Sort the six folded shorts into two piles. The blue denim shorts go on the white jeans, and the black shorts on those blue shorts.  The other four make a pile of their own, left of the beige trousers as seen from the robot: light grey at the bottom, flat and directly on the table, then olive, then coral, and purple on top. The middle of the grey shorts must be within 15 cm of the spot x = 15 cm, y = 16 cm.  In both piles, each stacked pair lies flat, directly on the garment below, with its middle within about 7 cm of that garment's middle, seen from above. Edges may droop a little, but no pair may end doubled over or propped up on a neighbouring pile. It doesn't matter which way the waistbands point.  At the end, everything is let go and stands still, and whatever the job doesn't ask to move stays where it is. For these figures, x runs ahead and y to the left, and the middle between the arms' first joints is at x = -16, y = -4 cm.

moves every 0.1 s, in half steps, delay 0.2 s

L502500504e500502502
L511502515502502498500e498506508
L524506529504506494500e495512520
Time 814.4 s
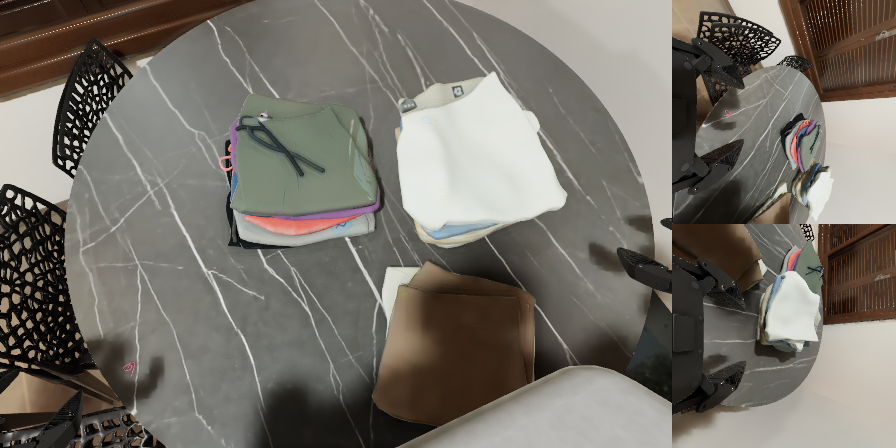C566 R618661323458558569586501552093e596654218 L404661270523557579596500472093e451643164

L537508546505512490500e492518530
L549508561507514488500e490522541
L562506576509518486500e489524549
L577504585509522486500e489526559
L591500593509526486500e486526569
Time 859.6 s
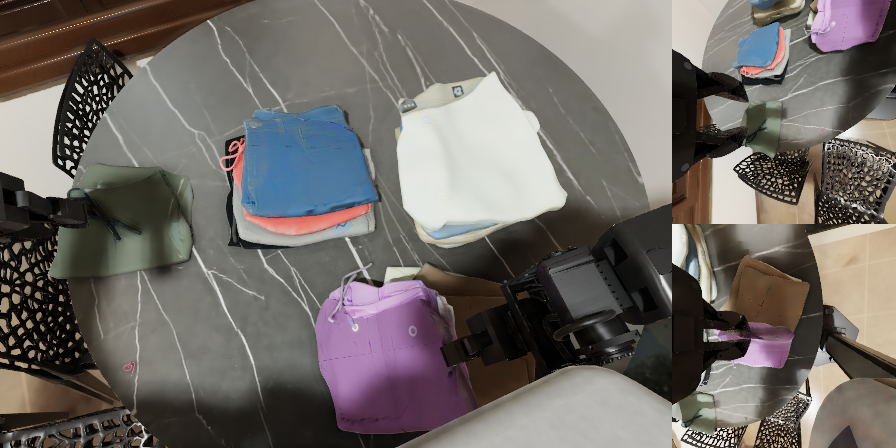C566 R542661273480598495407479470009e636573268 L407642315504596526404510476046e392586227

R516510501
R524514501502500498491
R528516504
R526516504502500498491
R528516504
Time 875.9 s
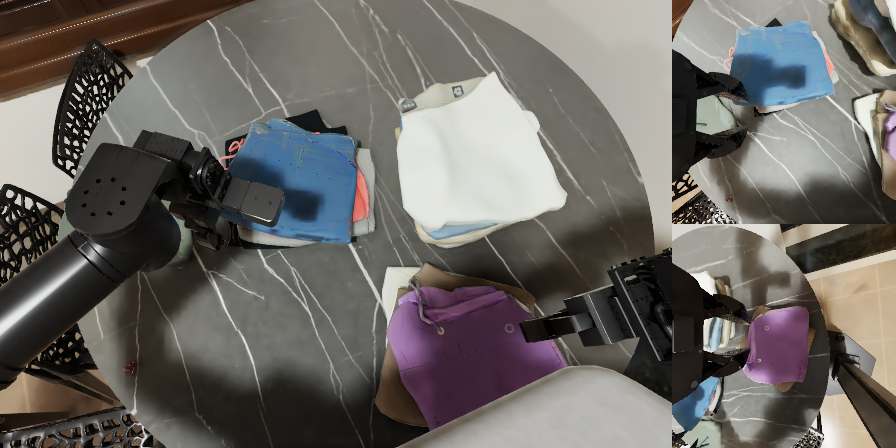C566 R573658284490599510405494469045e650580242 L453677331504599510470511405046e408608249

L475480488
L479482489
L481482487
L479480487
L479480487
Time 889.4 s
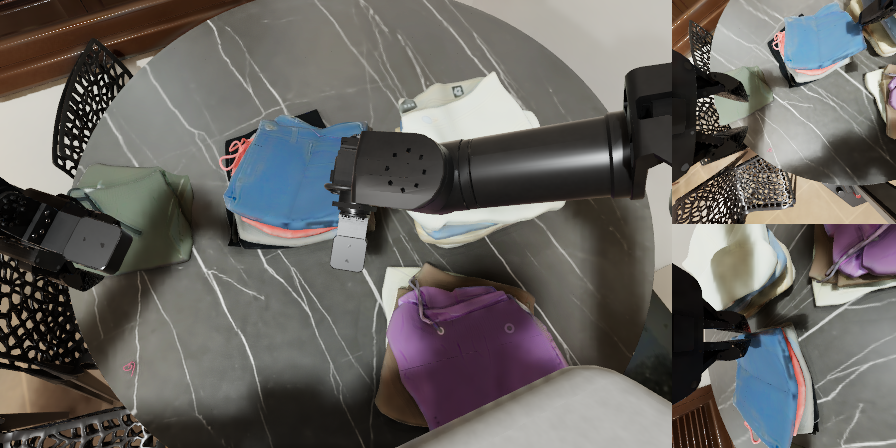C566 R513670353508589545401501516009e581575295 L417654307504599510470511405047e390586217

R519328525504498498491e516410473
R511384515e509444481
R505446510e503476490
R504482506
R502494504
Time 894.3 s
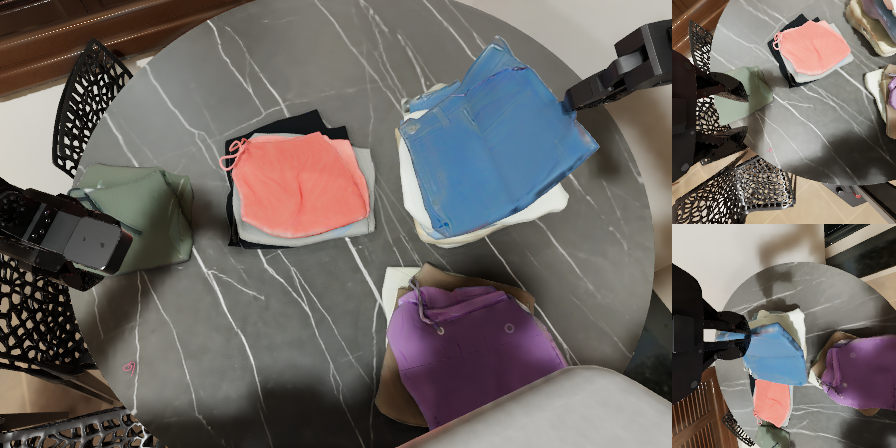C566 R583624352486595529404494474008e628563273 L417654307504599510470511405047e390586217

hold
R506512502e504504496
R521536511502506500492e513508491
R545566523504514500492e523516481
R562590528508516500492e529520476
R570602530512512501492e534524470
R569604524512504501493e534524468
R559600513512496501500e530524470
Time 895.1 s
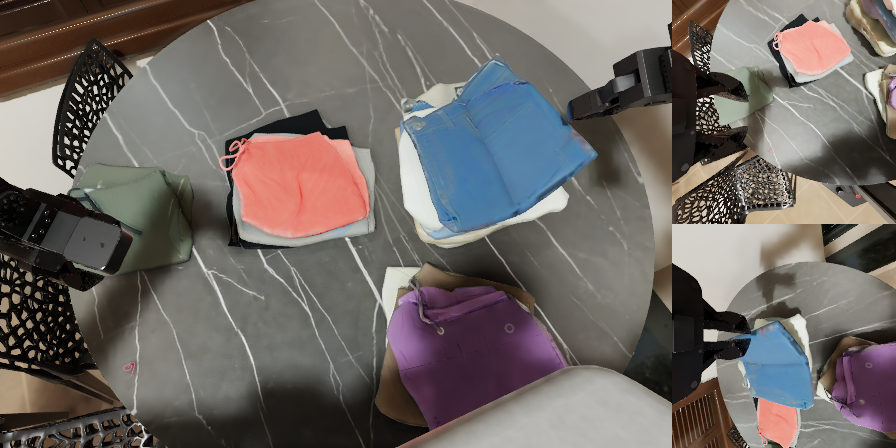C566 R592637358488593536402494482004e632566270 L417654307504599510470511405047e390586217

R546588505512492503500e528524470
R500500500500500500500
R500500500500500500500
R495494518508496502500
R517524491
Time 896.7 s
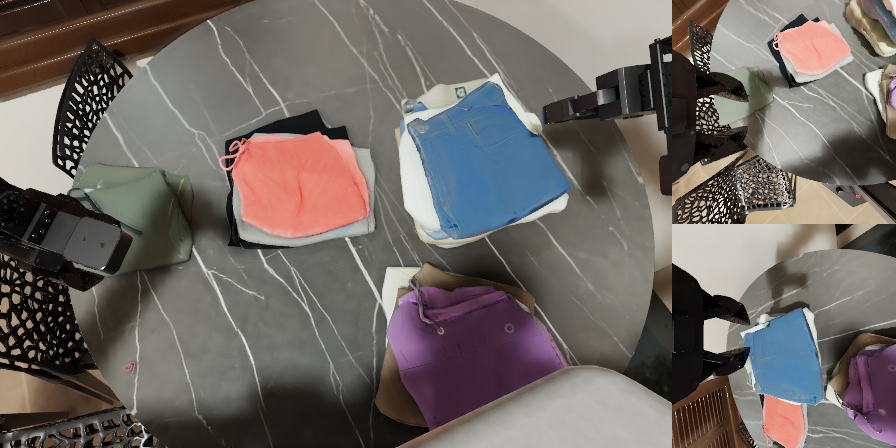C566 R585636359486589544402494480044e635564266 L417654307504599510470511405047e390586217

R458456496
R486482501
hold
hold
hold
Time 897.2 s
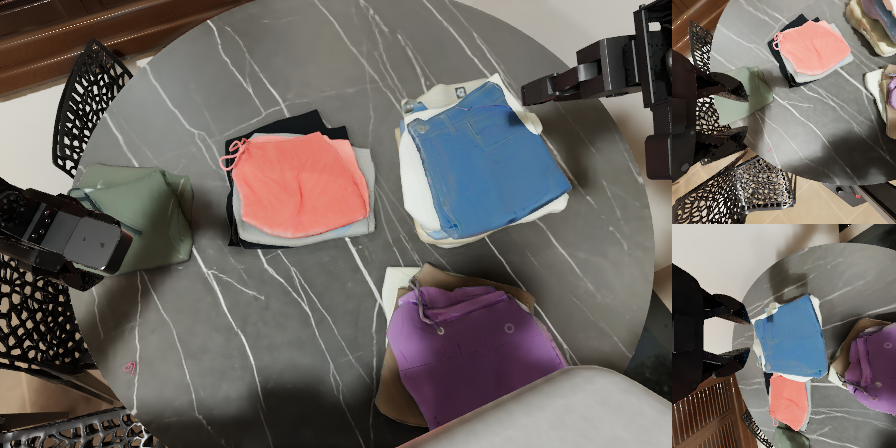C566 R574626358485588544402494479045e631559269 L417654307504599510470511405047e390587217

L506506504498500498500e502504506
L527518520498496492500e505512524
L560536540499494486500e511524549
L589554557497492484500e520532573
L612566565495492482500e533536592
L628574568495490484500e544536605
L634578564493490490500e558532612
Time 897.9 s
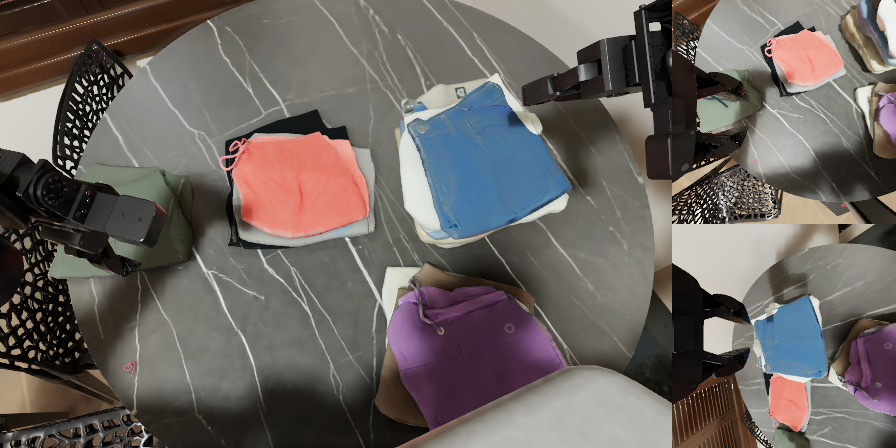C566 R574626358485588544402494479045e631559269 L430661316513599510476513404047e393591228

L635578558492490498500e571526616
L627574552494492504500e582518613
L616568543495494510500e588512603
L596560536499494516500e591504589
L576548529501496518500e586498575
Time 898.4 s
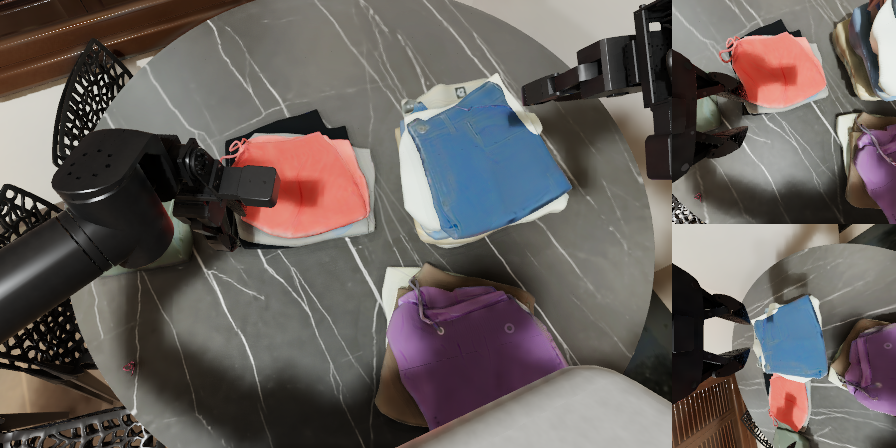C566 R574626358485588544402494479045e631559269 L461680332517598507488509401047e408597254

L557534521503498518500e575496558
L537522518505498516500e560494542
L523512509503500510500e539496524
L510506505e517498511
hold
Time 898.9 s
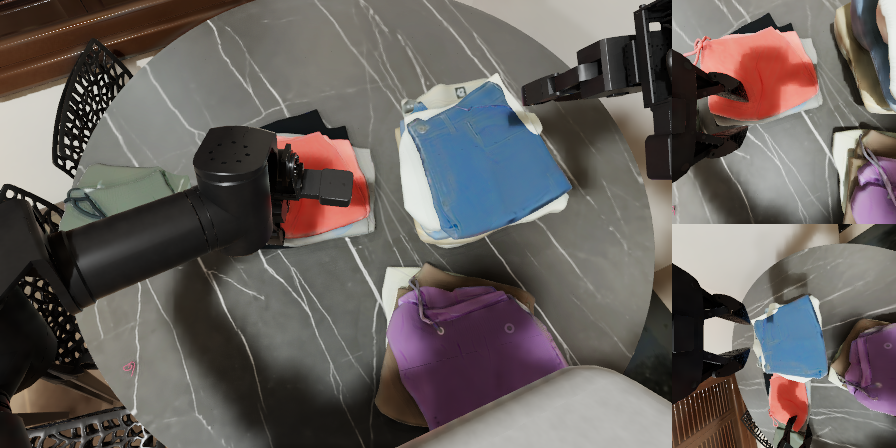C566 R574626358485588544402494479045e631559269 L476689338503600510490510401047e426597269

hold
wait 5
L500500498500498500500
L498502494500496500500
L500502492500494500500
L501502490
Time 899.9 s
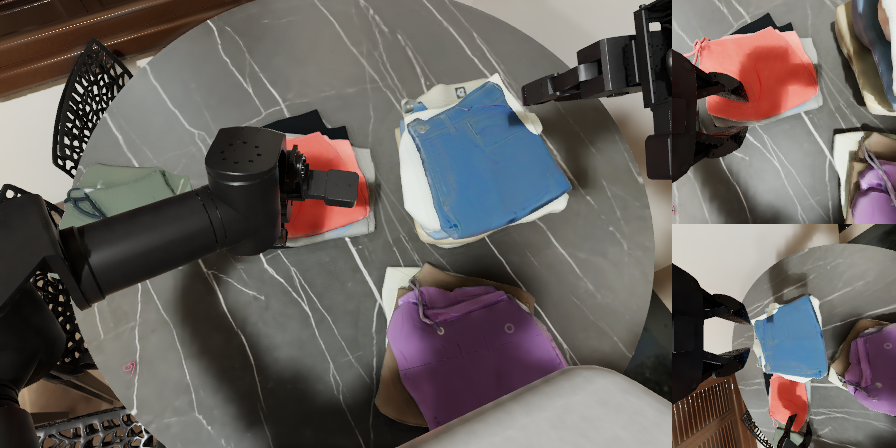C566 R574626358485588544402494479045e631559269 L476689338501599510491510401047e428597270

L501504490498496500500
L500502494
L498504494500496500500
L500504494
L501506490500496498500
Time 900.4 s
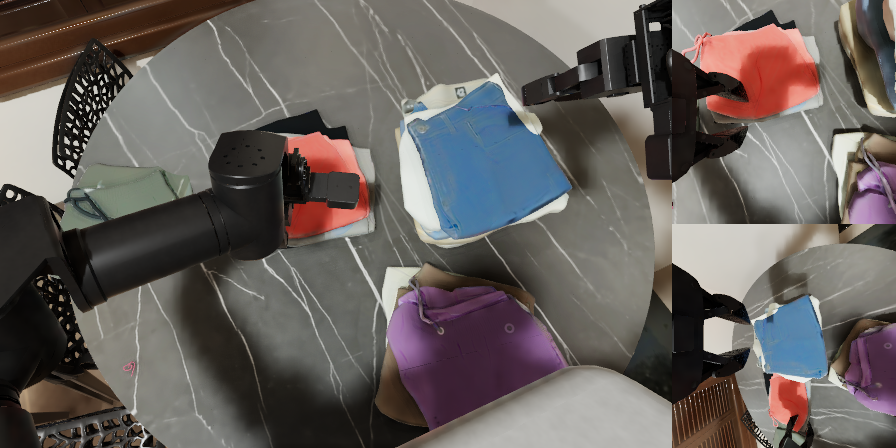C566 R574626358485588544402494479045e631559269 L476690337501600510494510401047e428598270

L498506492498494500500
L498506494
L500508498
L500510498
L500508498
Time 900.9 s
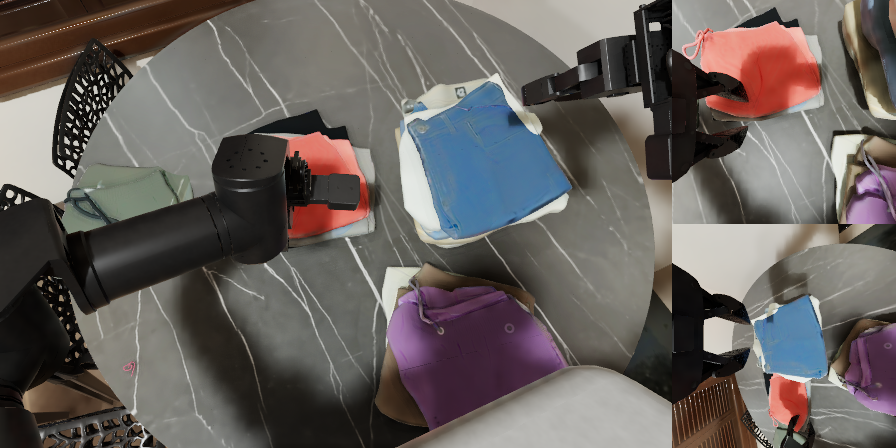C566 R574626358485588544402494479045e631559269 L476691336500600510497510401047e428599270

L500508498
L500508498
L500510498
L500500500
L500500500
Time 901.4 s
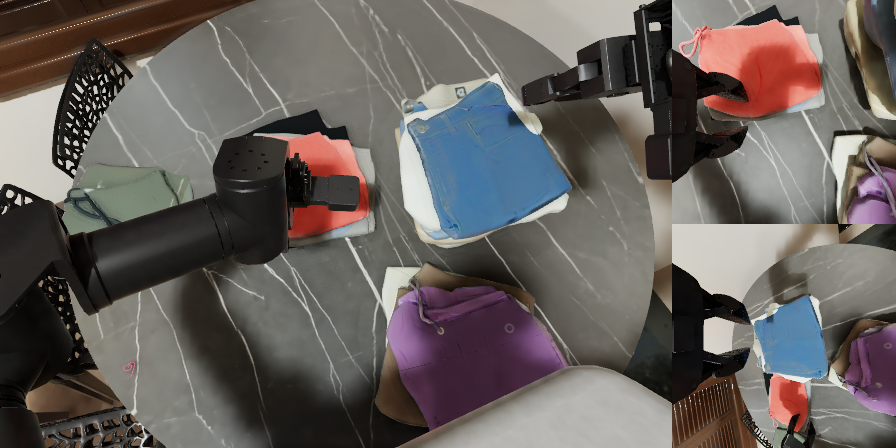C566 R574626358485588544402494479045e631559269 L476692336500600509497510400047e428599270

hold
hold
hold
L500500498500500500460
L500498498500500500460
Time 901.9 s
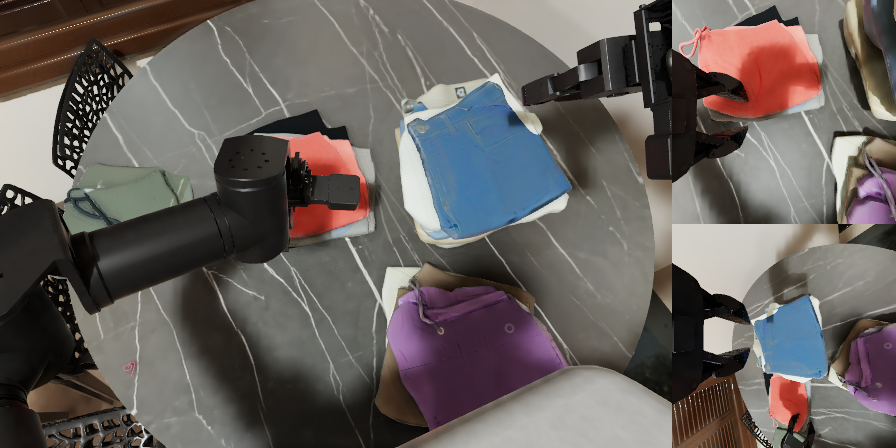C566 R574626358485588544402494479045e631559269 L476692336500600509497509400047e428599270

L500500496500500500462
L498504494498500500481
L496502500500500500492
L496500500502500500492
L496500500502500500492
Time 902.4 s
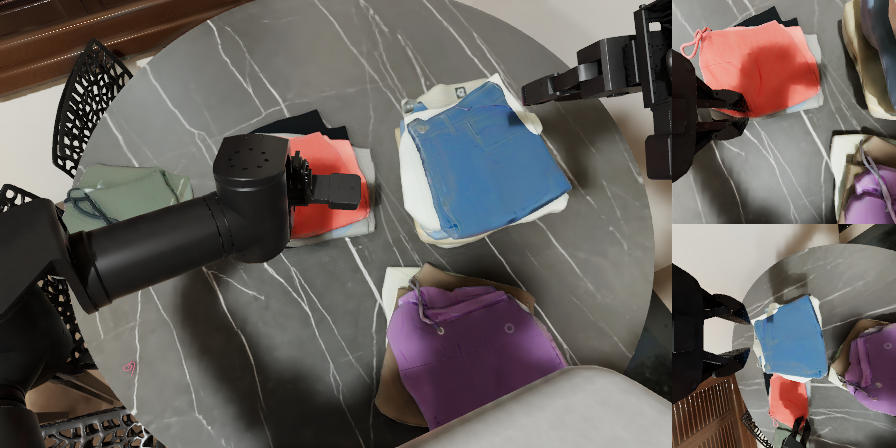C566 R574626358485588544402494479045e631559269 L477691336501600509497509400010e428599270

L496502500
L496506500
L496506500
L500500500
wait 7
L472482492500516500492
L445462483500530500492
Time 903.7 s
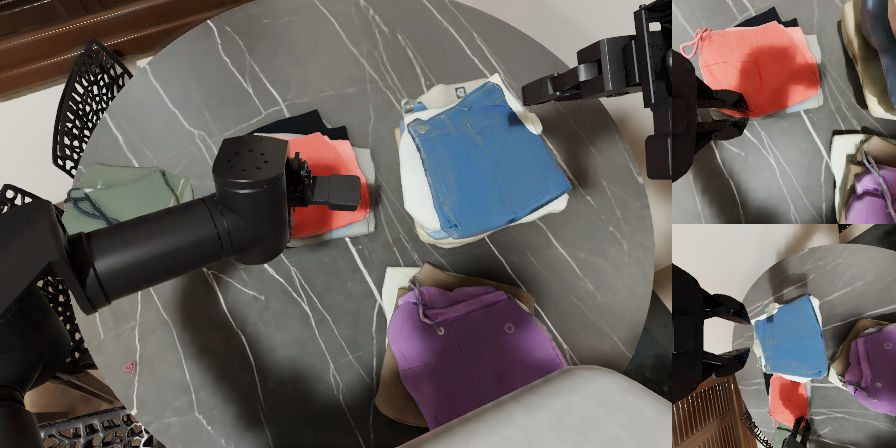C566 R574626358485588544402494479045e631559269 L477691335501600510497510401010e428599270

L439472482500524500492
L453490489500516500492
L467502488500516502492
L467502490500514502492
L471502490498512500492
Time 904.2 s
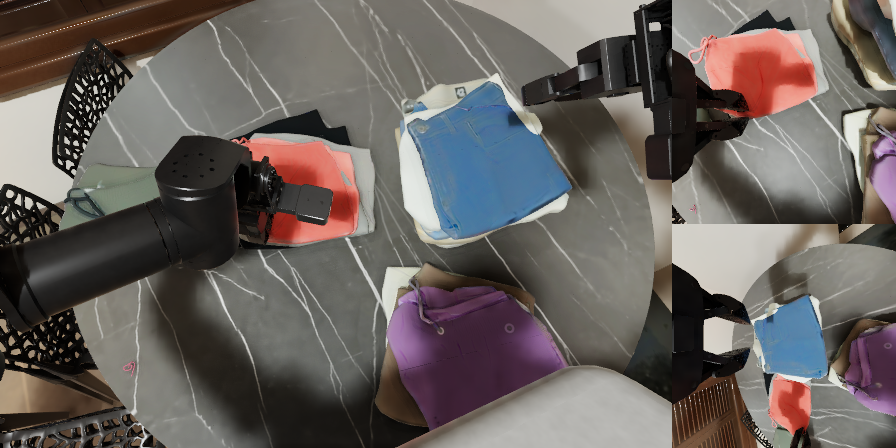C566 R574626358485588544402494479045e631559269 L468687333503599510478510403010e417593263

L471502490498512500492
L469504490500514500492
L465506490500514502492
L465506490500514502492
L468504492500512500492
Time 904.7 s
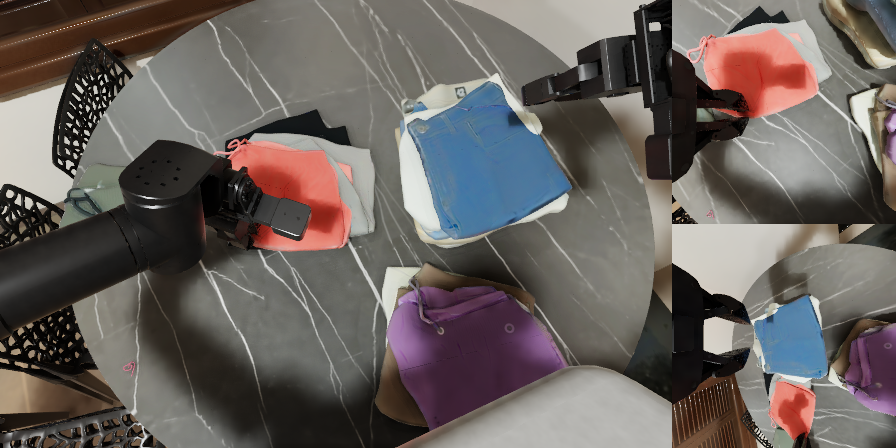C566 R574626358485588544402494479045e631559269 L462687331504599509467510406010e412592259

L478500495500506500520
L488496499500500500520
L496490500500500500535
L498484500500500500525
L471466480500500500516
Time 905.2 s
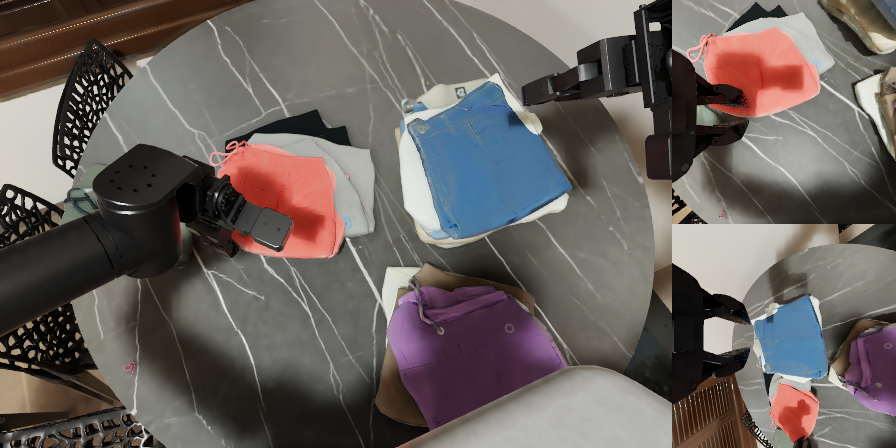C566 R574626358485588544402494479045e631559269 L457688329504599509460510409026e408591255

L442448461500500500506
L423440451
L425442450
L425444450
L425444450
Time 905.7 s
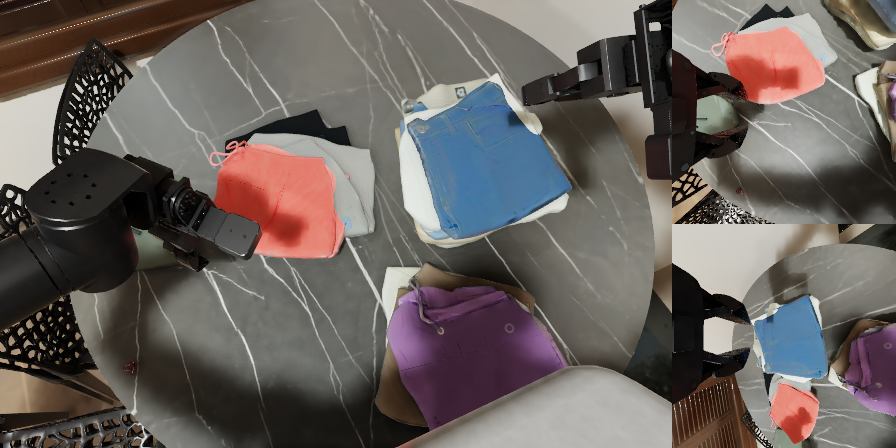C566 R574626358485588544402494479045e631559269 L446678321504600509460510409046e400586245

L427442450
L427440452
L427440454
L425440452
L455464473
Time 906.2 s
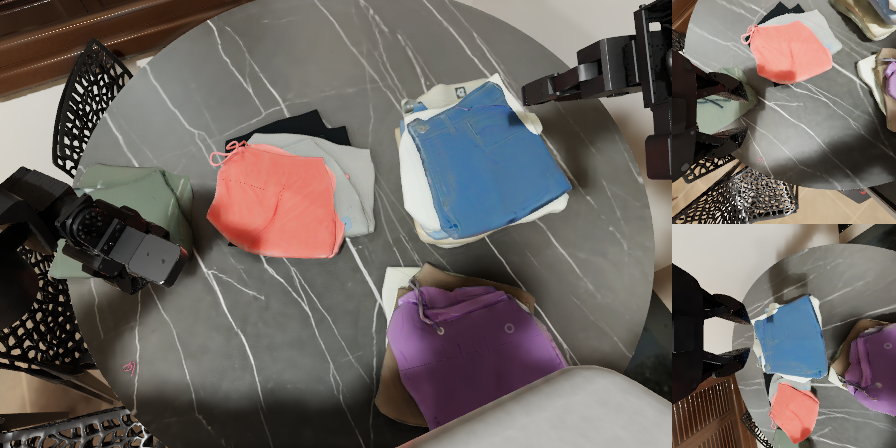C566 R574626358485588544402494479045e631559269 L427665308504600508460509409046e391583225

L484486493
hold
hold
hold
hold
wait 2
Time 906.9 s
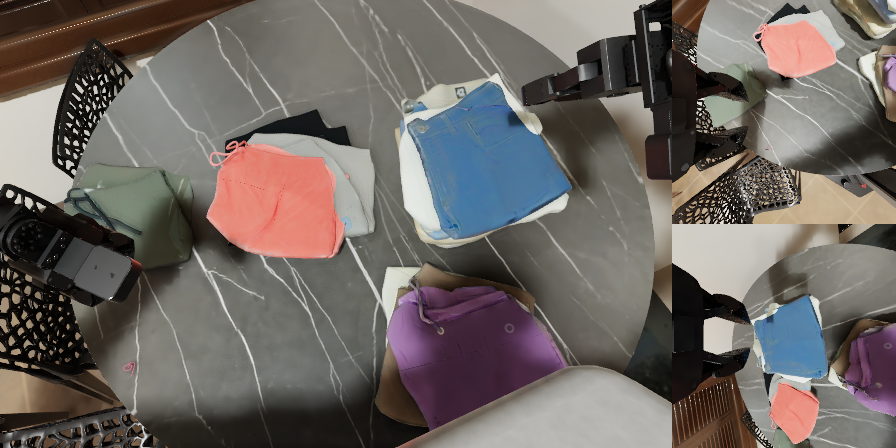C566 R574626358485588544402494479045e631559269 L420659303504600509460510409046e389582215

R486504503e492500508
R447512509498500498500e468498530
R395530512494498496500e436502558
R346550503490494495500e409512579
R315568485486494497500e391528584
R304580460480496501500e383542577
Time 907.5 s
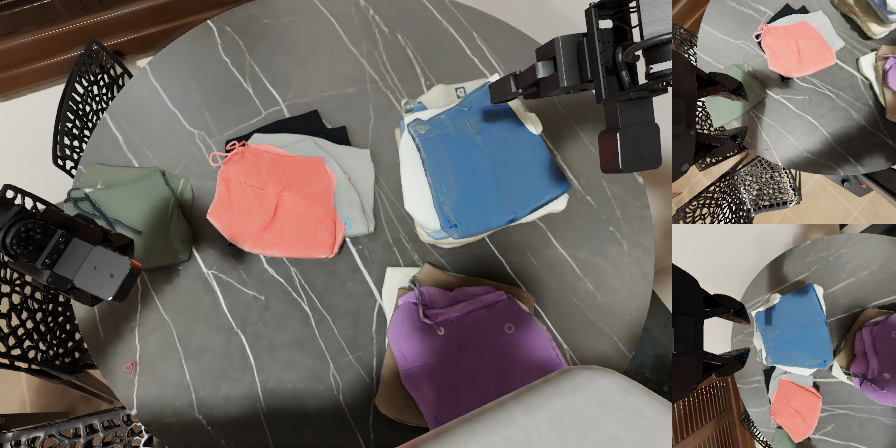C566 R560629360487589543402496479045e622559276 L420659303504600509460510409046e389582215

R317582441478496503500e388548562
R351570437480496501500e407546543
R407546452488498501500e440534525
R461520480e477516509
R494508494
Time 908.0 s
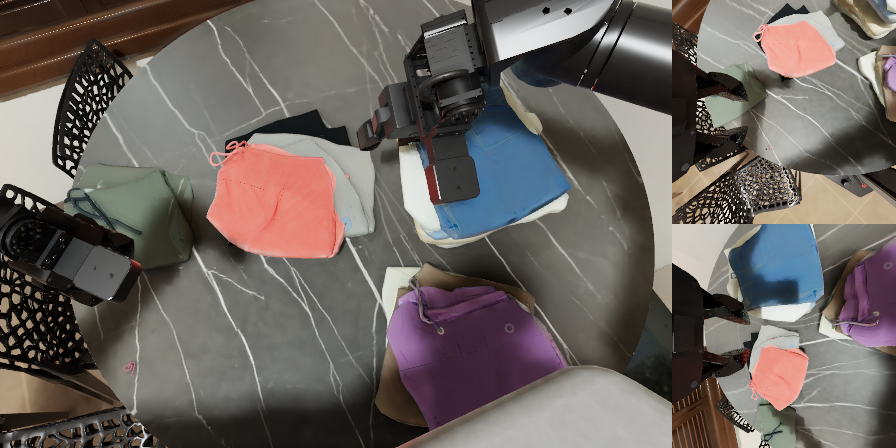C566 R518645350486595529403493477045e598567291 L420659303504600509460510409046e389582215

hold
hold
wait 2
R480558501494502500500e469522510
R440682500490502499500e411572521
R415780481490498495500e367618518
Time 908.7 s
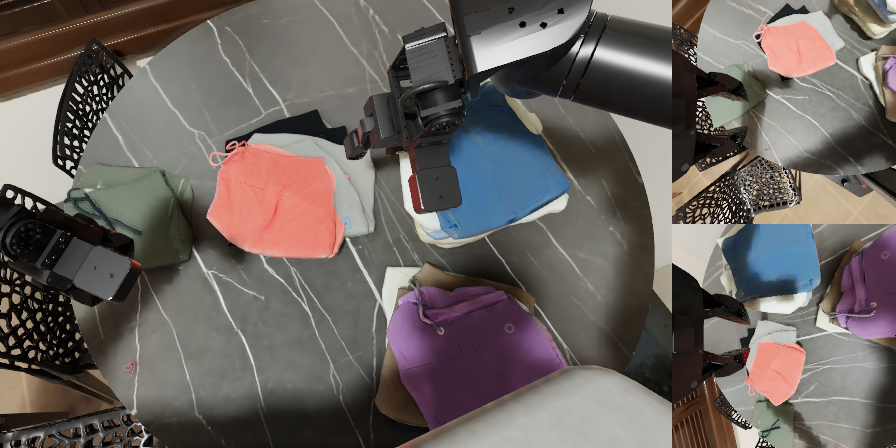C566 R515648349486595528403492478045e594570293 L420659303504600509460510409046e389582215

R454696469492496494500e411584507
R474618472496496496500e446554497
R484544505e472524498
R493530488
hold
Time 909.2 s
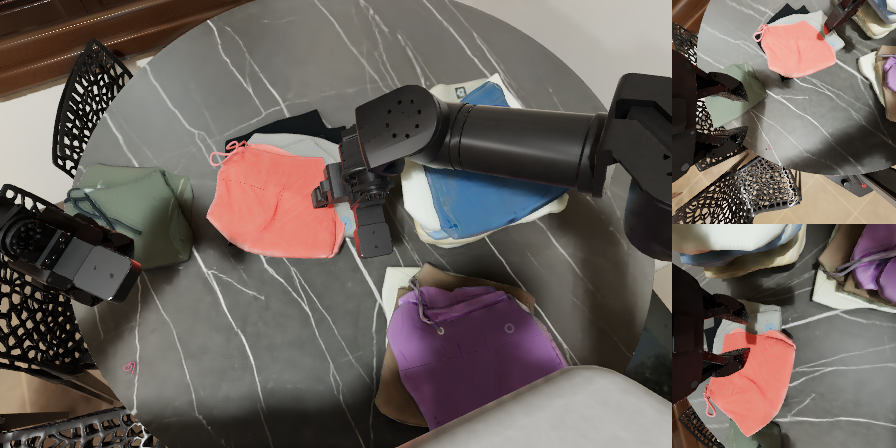C566 R501689347486596524403492477045e575586295 L420659303504600509460510409046e389582215

R500498504
hold
hold
hold
hold
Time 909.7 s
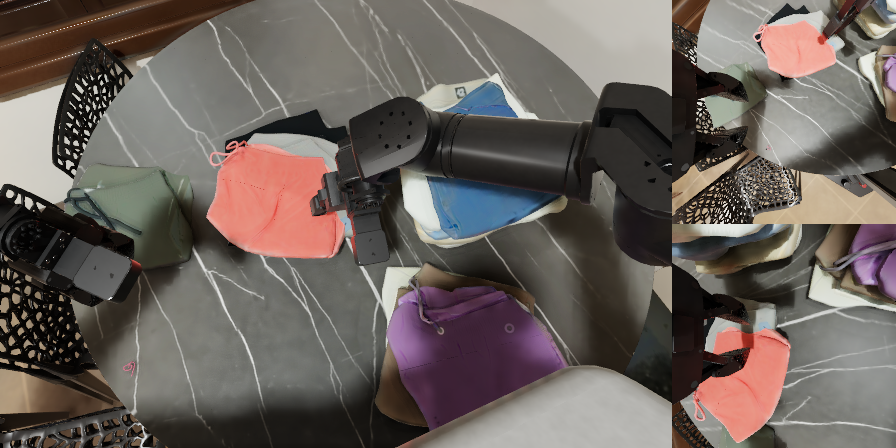C566 R501691346487596523403492477045e574588295 L420659303504600509460510409046e389582215

R500502502500506500500
R502506502500510500500
R502512498498512500500
R504512494498512500500
R504512496500506500500e510520499
R502512494e508522498
R500514494
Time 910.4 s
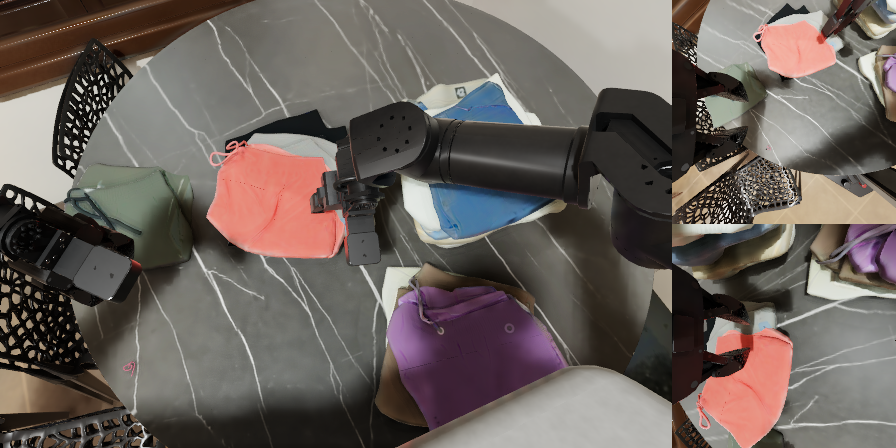C566 R501692347488596525401492485045e574589295 L420659303504600509460510409047e389582215

R500512498
R502512498
R500512496
R500512496
R502512498
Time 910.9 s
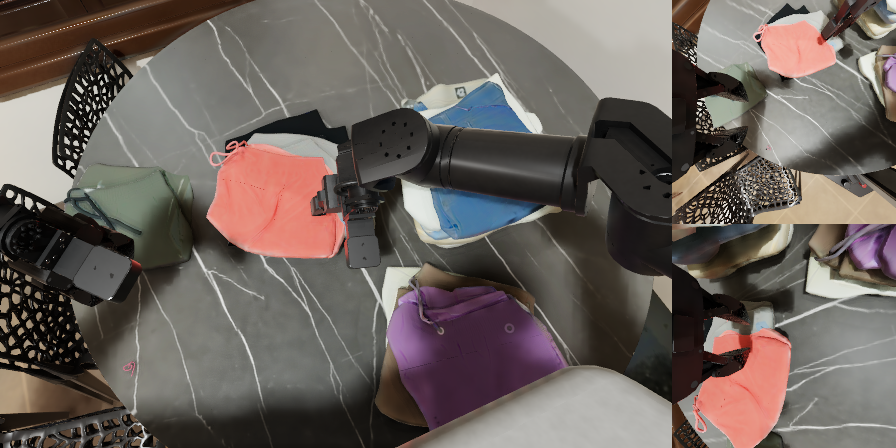C566 R501694347488596524401492485045e575592294 L420659303504600509460510409047e389582215

R502514498e502520496
R502514498e502522496
R500514496
R502512498
R502512498
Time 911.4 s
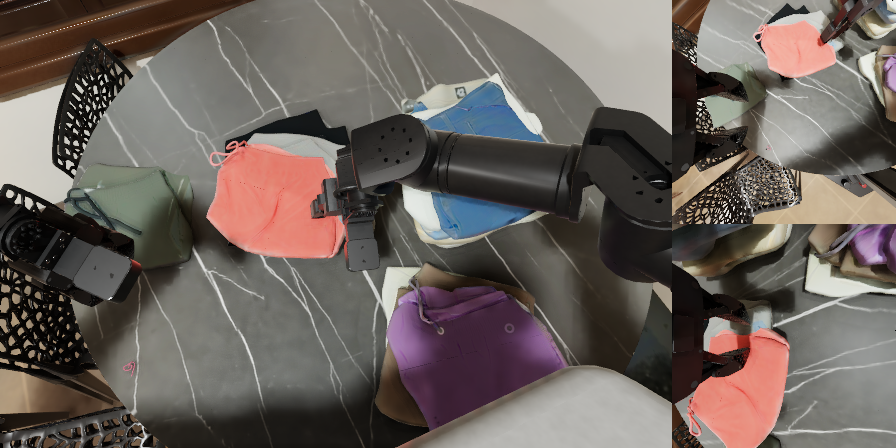C566 R501696346488596525402492485045e575595294 L420659303504600509460510409047e389582215

R500500500
R500500500
hold
hold
hold
